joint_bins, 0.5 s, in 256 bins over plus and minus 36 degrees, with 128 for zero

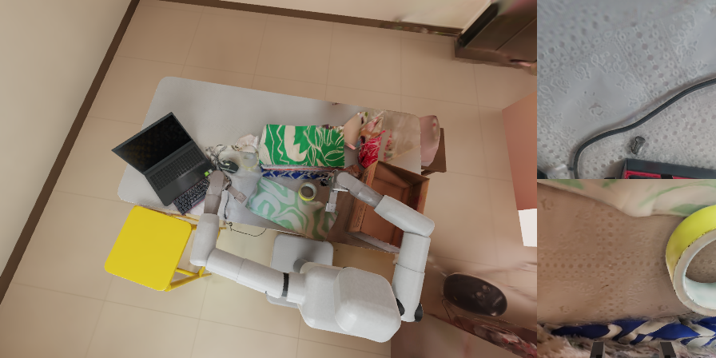R joints 101 6 -110 -69 0 -27 71, 487 14 109, 17 -1 -98, 4 100 -1, 41. L joints -97 80 108 -74 14 -32 -71, 397 582 63, 7 13 -99, -88 47 0, 33. Camera 149 284 1251, 27 5 -96, 16 -99 0

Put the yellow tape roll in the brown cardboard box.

116 115 131 129 125 143 129 149 128 128 128 128 128 128 128 121
